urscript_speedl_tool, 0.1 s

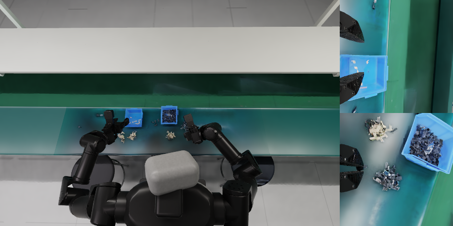R 93 1235 401, -14 93 35, 93 0 36, 7. L -348 1161 484, 5 70 71, 100 -7 -1, 60. Camera 1297, -2 91 41, 100 2 0

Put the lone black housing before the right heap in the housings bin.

speedl(in_tool([0.104, -0.069, 0.010, -0.05, 0.07, 0.06]), a=5) # right
rq_move(255) # right
speedl(in_tool([0.000, 0.000, 0.000, 0.00, 0.00, 0.00]), a=5) # left
rq_move(89) # left
